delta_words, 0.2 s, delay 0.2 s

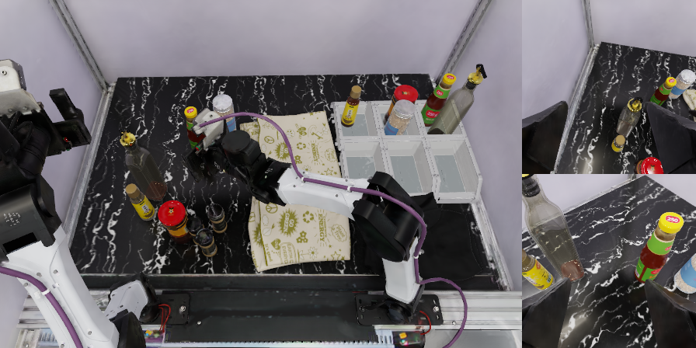R -175 745 511, -78 19 59, 60 0 80, 81. L -372 491 409, -21 20 96, 98 -1 21, 86. Camera 953, -2 86 51, 100 2 0

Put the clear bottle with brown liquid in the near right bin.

R left 82 up 23 near 35 tipaway 2 ccw 9 tipleft 4 open 3 L right 0 tipaway 0
